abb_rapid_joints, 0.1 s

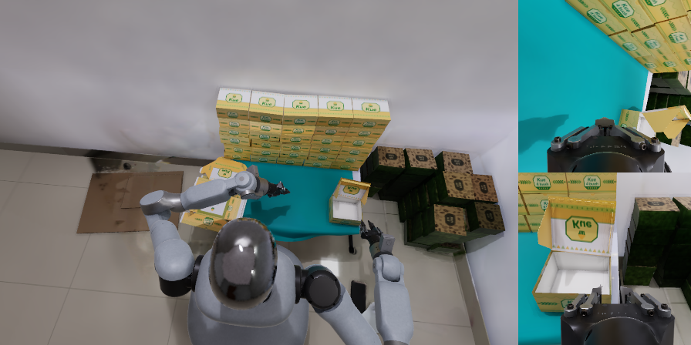R joints -134 46 77 118 57 -21 -8, 337 -500 96, 79 0 -61, -1 -100 0, 29. L joints 11 -59 40 -110 -149 0 -54, 436 -142 132, 26 -66 -70, 22 -67 71, 0. Camera -105 -27 1303, 47 2 -88, 9 -100 2
T_ROB_R: MoveAbsJ [-133.6,46.1,77.0,118.2,56.9,-20.9,-7.7], vmax, fine, tool0;
T_ROB_R: g_MoveTo 29.2;
T_ROB_L: MoveAbsJ [10.8,-59.0,39.9,-109.6,-149.2,-0.3,-54.3], vmax, fine, tool0;
T_ROB_L: g_MoveTo 0.0;

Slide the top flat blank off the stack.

T_ROB_R: MoveAbsJ [-136.4,48.6,80.7,120.4,56.9,-21.6,-9.5], vmax, fine, tool0;
T_ROB_R: g_MoveTo 29.9;
T_ROB_L: MoveAbsJ [11.4,-56.5,38.0,-110.3,-149.7,3.1,-56.9], vmax, fine, tool0;
